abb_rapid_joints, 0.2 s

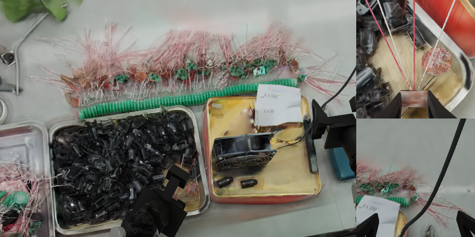R joints 31 -5 -4 126 -5 -27 -1, 441 -265 171, 92 -3 -38, -3 -100 1, 89. L joints -32 -2 -4 -121 -49 42 59, 323 97 34, 36 -38 -85, -68 -74 4, 28. Camera 169 112 1022, 33 -6 -94, -17 -98 0
T_ROB_R: MoveAbsJ [31.0,-4.6,-3.7,126.1,-5.2,-27.3,-0.8], vmax, fine, tool0;
T_ROB_R: g_MoveTo 89.4;
T_ROB_L: MoveAbsJ [-31.7,-2.2,-4.3,-121.1,-49.5,41.8,58.7], vmax, fine, tool0;
T_ROB_L: g_MoveTo 28.3;

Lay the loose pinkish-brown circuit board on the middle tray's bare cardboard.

T_ROB_R: MoveAbsJ [30.9,-4.6,-3.7,126.3,-5.2,-27.7,-0.9], vmax, fine, tool0;
T_ROB_R: g_MoveTo 89.3;
T_ROB_L: MoveAbsJ [-31.9,-2.7,-4.2,-120.3,-49.3,40.8,57.4], vmax, fine, tool0;
T_ROB_L: g_MoveTo 17.8;
